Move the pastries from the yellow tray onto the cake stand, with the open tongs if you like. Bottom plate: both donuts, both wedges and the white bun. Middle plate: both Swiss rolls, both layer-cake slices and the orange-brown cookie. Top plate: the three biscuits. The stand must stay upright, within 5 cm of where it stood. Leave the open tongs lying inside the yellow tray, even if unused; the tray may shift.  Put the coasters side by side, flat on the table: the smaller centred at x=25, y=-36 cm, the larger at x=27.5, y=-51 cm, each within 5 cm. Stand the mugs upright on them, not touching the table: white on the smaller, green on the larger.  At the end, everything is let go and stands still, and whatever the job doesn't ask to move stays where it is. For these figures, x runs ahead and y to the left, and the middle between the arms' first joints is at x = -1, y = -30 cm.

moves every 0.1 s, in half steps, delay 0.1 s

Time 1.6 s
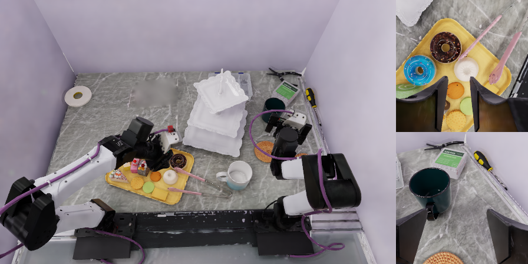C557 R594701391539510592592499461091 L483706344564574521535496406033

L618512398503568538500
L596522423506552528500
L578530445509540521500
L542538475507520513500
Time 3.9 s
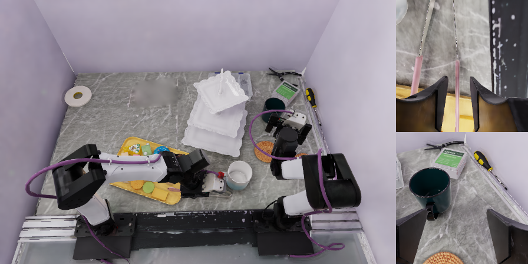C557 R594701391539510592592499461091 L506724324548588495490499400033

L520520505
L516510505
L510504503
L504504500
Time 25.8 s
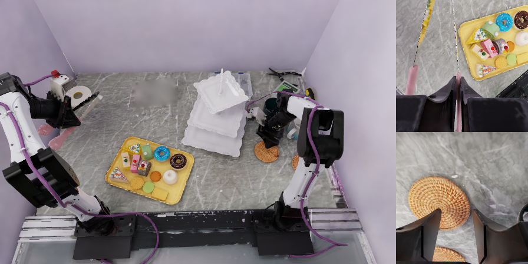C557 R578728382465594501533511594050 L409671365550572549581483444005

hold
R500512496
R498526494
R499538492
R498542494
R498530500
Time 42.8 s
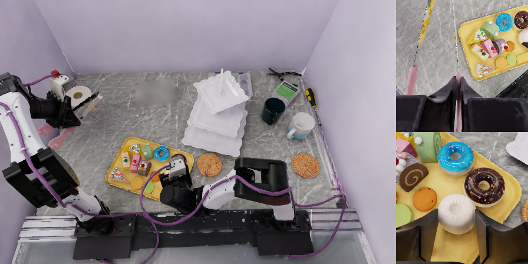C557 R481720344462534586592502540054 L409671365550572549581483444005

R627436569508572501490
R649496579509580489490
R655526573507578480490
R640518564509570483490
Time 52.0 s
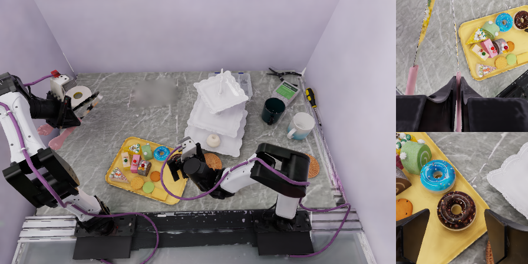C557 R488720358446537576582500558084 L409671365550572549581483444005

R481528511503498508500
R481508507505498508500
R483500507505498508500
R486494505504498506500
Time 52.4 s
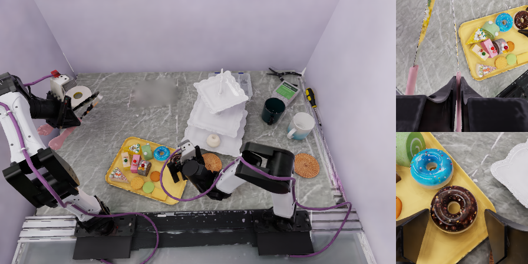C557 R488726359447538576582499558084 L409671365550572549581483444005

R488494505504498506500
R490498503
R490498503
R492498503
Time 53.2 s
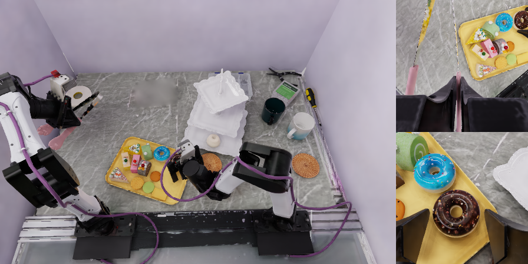C557 R486726359445535576581501558084 L409671365550572549581483444005

hold
hold
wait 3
R502502500500500498460
R502502500500500498460
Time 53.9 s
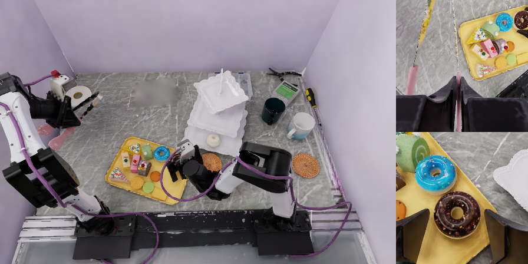C557 R486725359445534576581501559079 L409671365550572549581483444005

R502502500500500498460
R500502498500500498460
R500502498500500498460
R500502498500500498460
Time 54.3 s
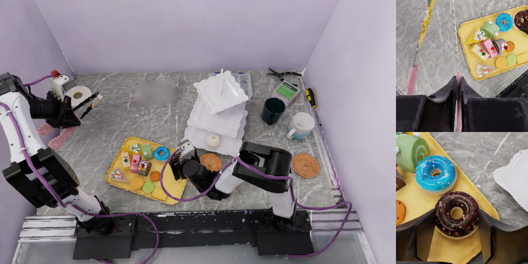C557 R486725359445534576581501559061 L409671365550572549581483444005

hold
R502502500
R498462502500502502490
R494422502502502504490
R500378498500514506490
R508342497501528510490
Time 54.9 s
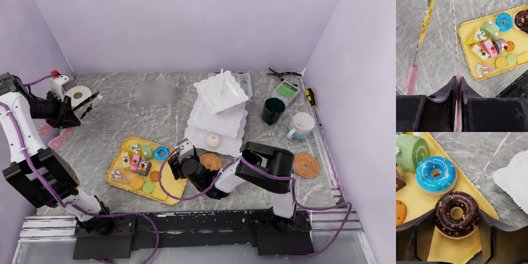C557 R485722360445535576581500559061 L409671365550572549581483444005

R526382502500556506490
R546448501494578498490
R564510509493590489490
R579536518495596486490
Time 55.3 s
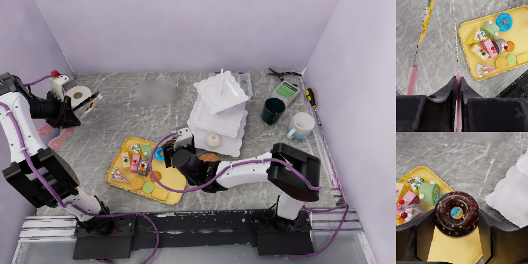C557 R483700361459530586591507541061 L409671365550572549581483444005

R586534528505594486490
R586520532513588491490
R585520544519576491490
R590526559521568489490
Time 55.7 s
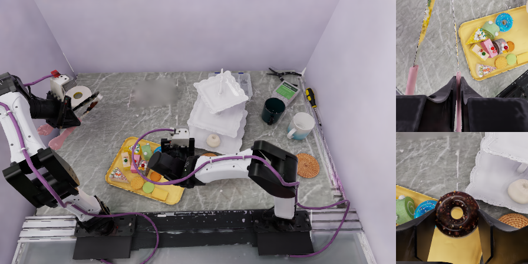C557 R488705366497534594600504501061 L409671365550572549581483444005

R586532560519550489490
R580532560515534489490
R557516544513518491490
R536504535512510495490
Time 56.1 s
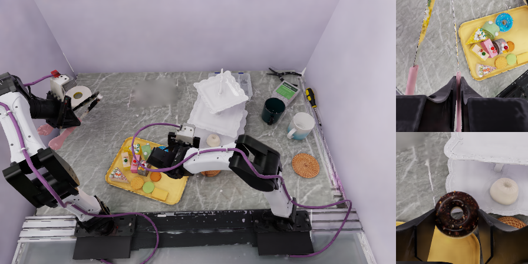C557 R497712375520531593598502479061 L409671365550572549581483444005

R521498520512504495490
R517498511511504493490
R522500504509504491490
R524498500507506490490
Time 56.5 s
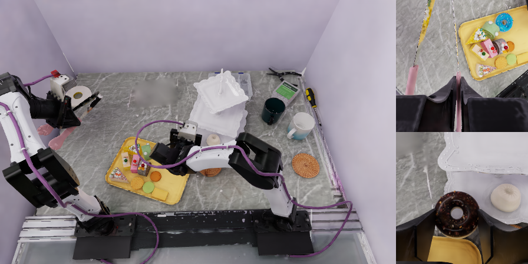C557 R497712378520529594598504478061 L409671365550572549581483444005

R526500498507506490490
R526500498507506490490
R527514512507506490490
R524524526505504492490
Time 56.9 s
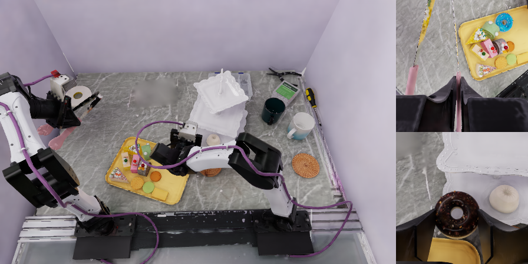C557 R498712378521527594597503477061 L409671365550572549581483444005

R517534537
R513538545
R503536538
R494532532
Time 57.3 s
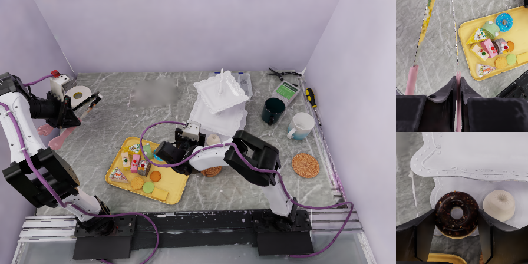C557 R503718383525525594597499475061 L409671365550572549581483444005

R487520519500496506490
R487512509500494506490
R486506503498494506490
R488506499498494506490
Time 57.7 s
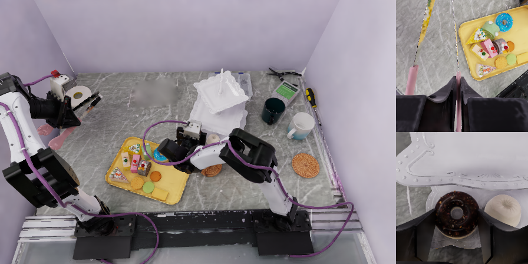C557 R504720387526523594596499474061 L409671365550572549581483444005

R488504499496494504490
R488506499496494504490
R490506499496494504521
R492506499496496504521
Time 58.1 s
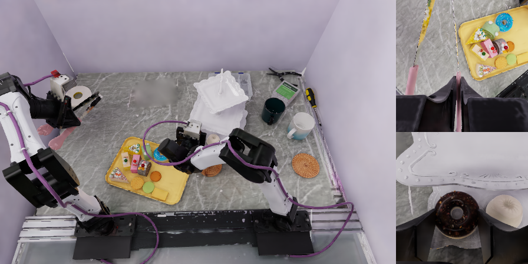C557 R503720387525524594597500474061 L409671365550572549581483444005

R494504498498498502520
R496502500
hold
hold
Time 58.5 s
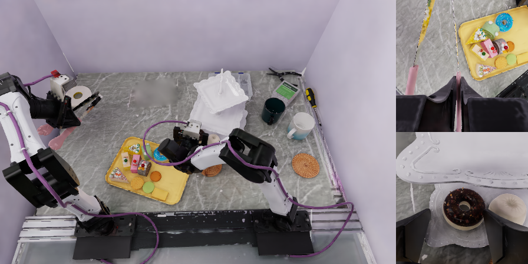C557 R502721387523525594597501476081 L409671365550572549581483444005

hold
hold
hold
hold
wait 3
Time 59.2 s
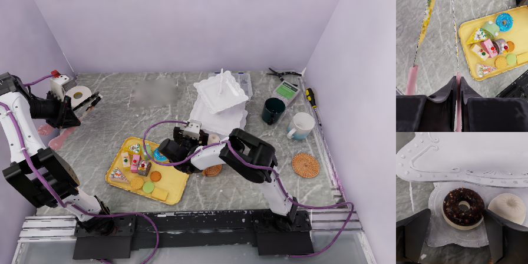C557 R503721387523525594597500476081 L409671365550572549581483444005

R498498500
R498496500
hold
hold
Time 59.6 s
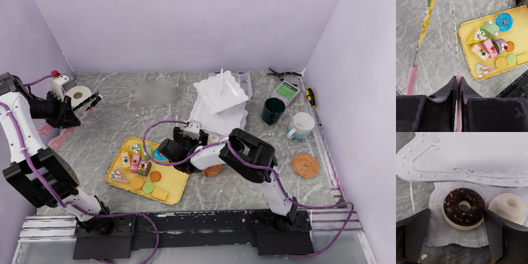C557 R502721387523525594597500476081 L409671365550572549581483444005

R494474504502500504500
R488454505504500506500
R480434499505498508500
R477416490507498513500
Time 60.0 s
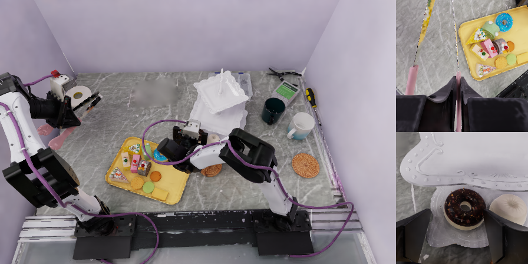C557 R501720387523525594597501476081 L409671365550572549581483444005

R478408466507498511500
R478404444505498510500
R476412416504496506500
R481422398504494500500
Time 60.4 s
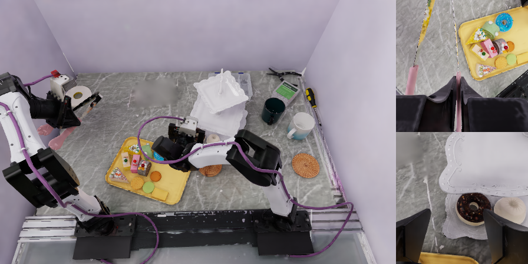C557 R497711383520526595597505478081 L409671365550572549581483444005

R486450409502484494500
R491472427503476488500
R487482455505468490500
R476484472507464492500
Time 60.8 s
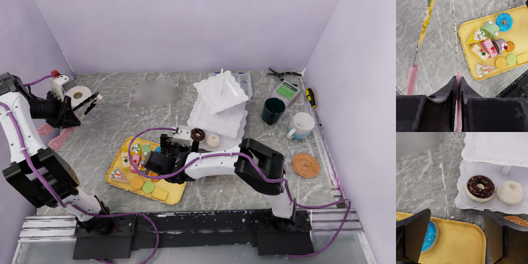C557 R492706370511526596599504488081 L409671365550572549581483444005

R444480474506450498500
R418472470506438502500
R398468465508426505500
R388464462510418505500
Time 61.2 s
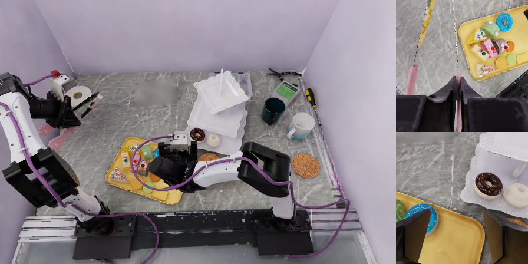C557 R487708366493526596600498507081 L409671365550572549581483444005

R402486473510428505500
R417508484508440505500
R442526494508460505500
R464544501506474500500
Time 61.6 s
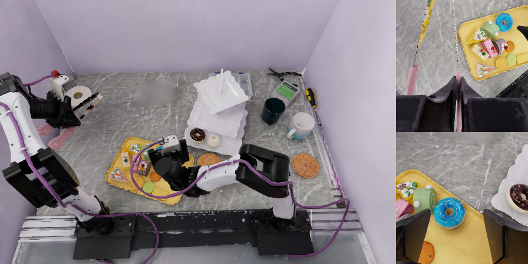C557 R475708363465524591593499536081 L409671365550572549581483444005

R484532503504484500500
R492510501504488504500
R496492504504492506500
R498490502504494506500
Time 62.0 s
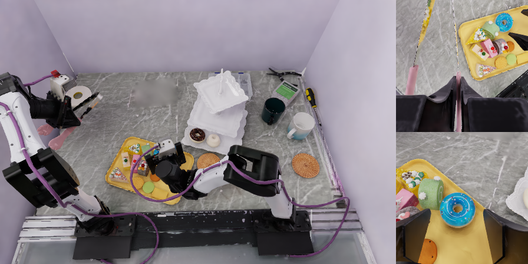C557 R471714362459524588590497543081 L409671365550572549581483444005

R500494502504494504500
R502494502502494502500
R502496502
R502494502
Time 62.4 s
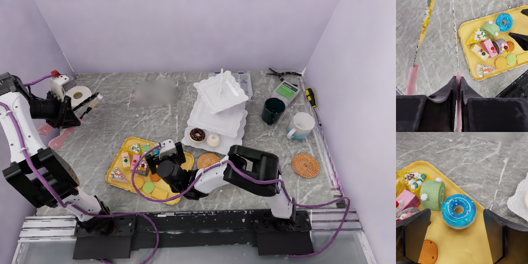C557 R471714363458523588590498544081 L409671365550572549581483444005

R498492500
R498490498
R498492498
R500492498
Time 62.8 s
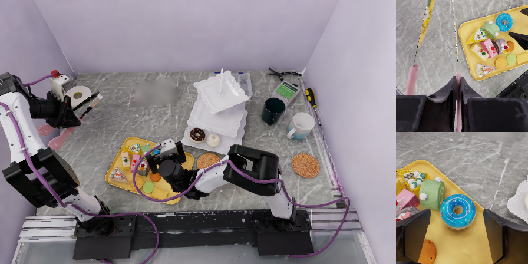C557 R471714363456523587589498545081 L409671365550572549581483444005

R500492500
R502492500
R500492500
R500494500
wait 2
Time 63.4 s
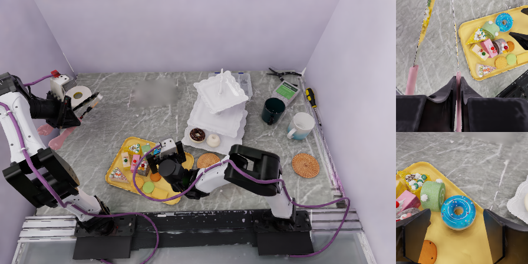C557 R471713363456522587589499545081 L409671365550572549581483444005

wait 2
R498522506500502502500
R495542512
R491558515502502504500
R491574517502502504500
R493574514
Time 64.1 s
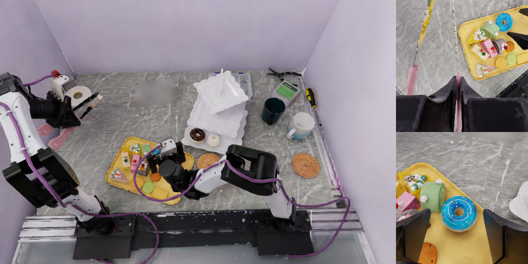C557 R471716364456521587589500545081 L409671365550572549581483444005

R493556512
R489532507502498506500
R492520505502498506500
R492516503
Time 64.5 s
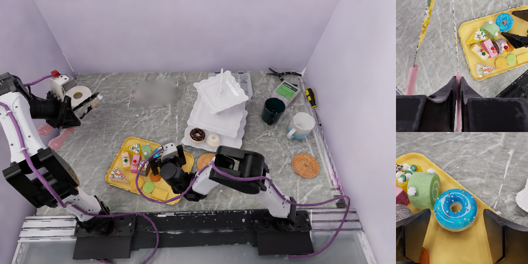C557 R471723365457521588590500544081 L409671365550572549581483444005

R494518502
R496522500
R496524500
R498524500
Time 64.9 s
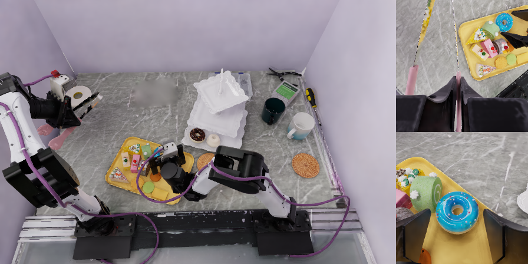C557 R470723366456519588590502544081 L409671365550572549581483444005

R498514500
R496502502
R496494502
R496494502
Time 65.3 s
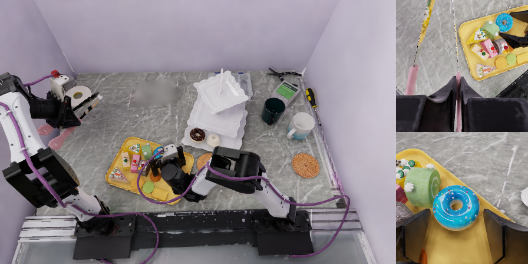C557 R470726365456521587589501545081 L409671365550572549581483444005

R496494500
R496496500
R498496500
R498496500
hold
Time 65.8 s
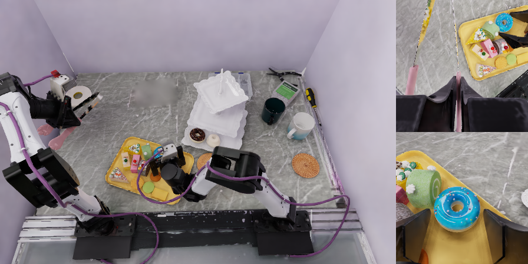C557 R470725366456520587589501545081 L409671365550572549581483444005

hold
R500498500500500500460
R500498500500500500460
R500498500500500500460
R500498500500500500460
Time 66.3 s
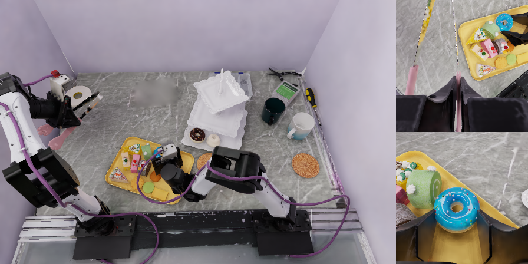C557 R470725366456520587589501545059 L409671365550572549581483444005

R500498500500500500460
R500498500500500500460
R500498500
hold
R502466498
R506432496
R535406482492488493490
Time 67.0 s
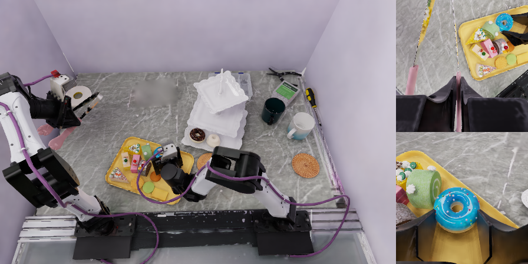C557 R470724365456521587589500545059 L409671365550572549581483444005

R566388471485474489490
R606414449473454478490
R629458439464438465490
R638506422459424451490
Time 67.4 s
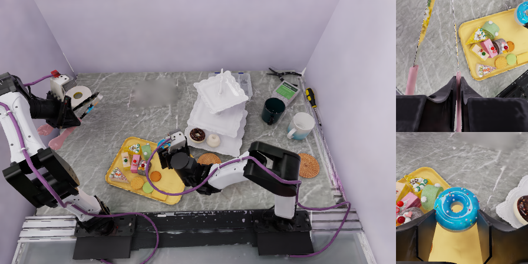C557 R482701363444525579582504556059 L409671365550572549581483444005

R637540408456416441490
R626542399460412439490
R618534396464410439490
R628540393466412437490
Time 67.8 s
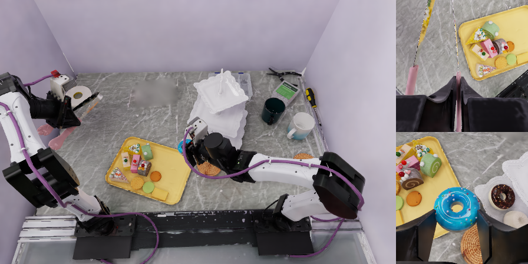C557 R499697357431543558564499577058 L409671365550572549581483444005

R636540393470414438490
R649538400474422446490
R661538405477426452490
R663540431480442465490
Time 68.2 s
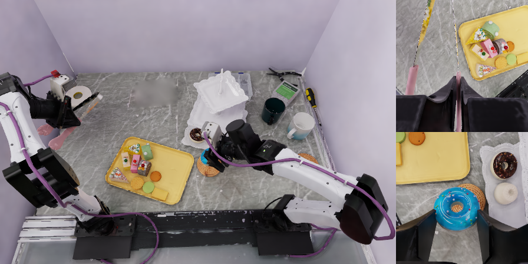C557 R519698350431566531536494593058 L409671365550572549581483444005

R656534453484452477490
R635530492486470497490
R617524520487484513490
R584518564495492538490
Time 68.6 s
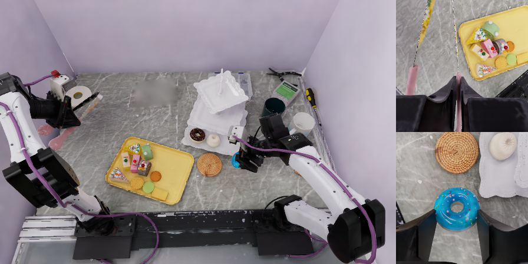C557 R549703352438575523528494596058 L409671365550572549581483444005

R559512600506494557490
R517514624519490578490
R486512639531486592490
R451504629538482591490
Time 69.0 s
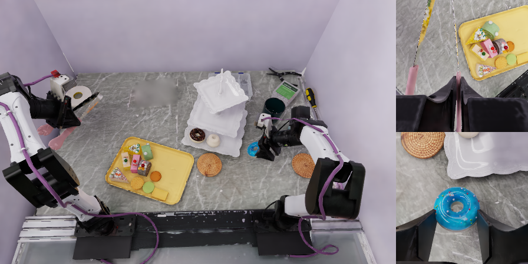C557 R561709366426563524534504594058 L409671365550572549581483444005

R435498618538484585490
R430492581529486566490
R430488549520490552490
R430492519509490537490
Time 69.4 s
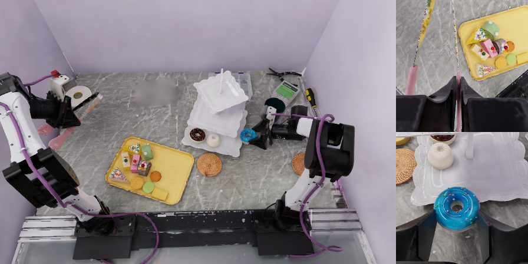C557 R555715386410531529530498595058 L409671365550572549581483444005

R434502497500492526490
R446504498497492520490
R456500499495494516490
R468500494493494514490
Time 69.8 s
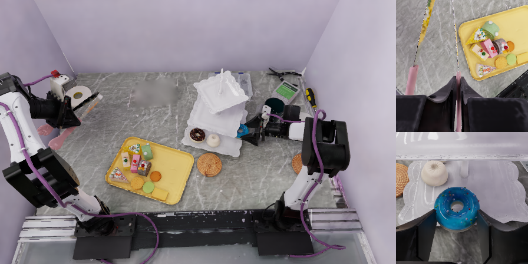C557 R549715388408525529529494596058 L409671365550572549581483444005

R475504482489494513490
R478510472487494511490
R480514469485492511490
R480516467483492511490
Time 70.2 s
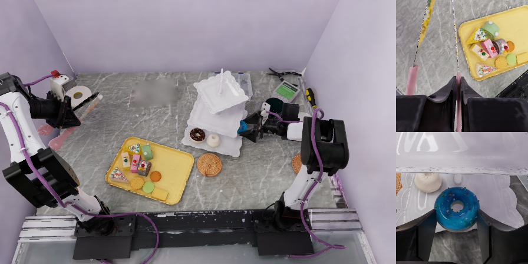C557 R548713391408522531530491595058 L409671365550572549581483444005

R480516467483492511490
R474520470485492509490
R469522480489494507490
R466524498496496504490
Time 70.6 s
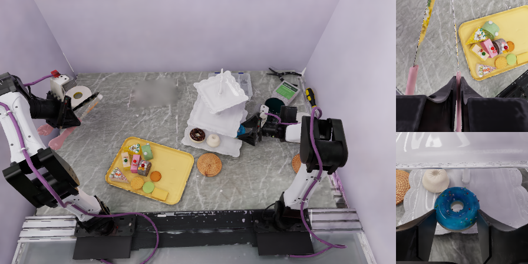C557 R546716388406521528528499596058 L409671365550572549581483444005

R463526509
R467526516
R472526520506504498490
R484522523506506496490
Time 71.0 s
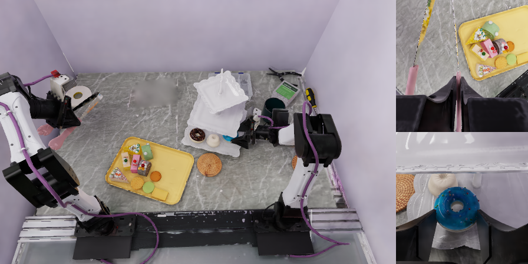C557 R540720386405520523524503597058 L409671365550572549581483444005

R492522526508508497490
R498514522506508496490
R503508518506508496490
R503502516504508494490
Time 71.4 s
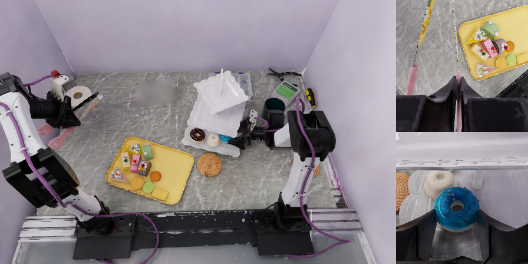C557 R537723387404519523524502597058 L409671365550572549581483444005

R505500514504506494490
R505504514502506494490
R505502512502506494490
R505502512502506496521
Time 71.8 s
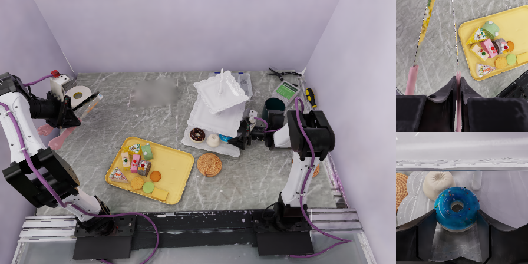C557 R537723388405519524524501597058 L409671365550572549581483444005

R503500510502504496521
R501498508502502498520
R502498506
R500496504
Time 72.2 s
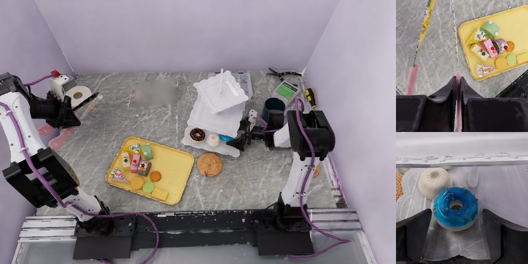C557 R538724389406521526527501596078 L409671365550572549581483444005

R500496502
R500496502
R500496502
R500496502
R500496502
R500496502
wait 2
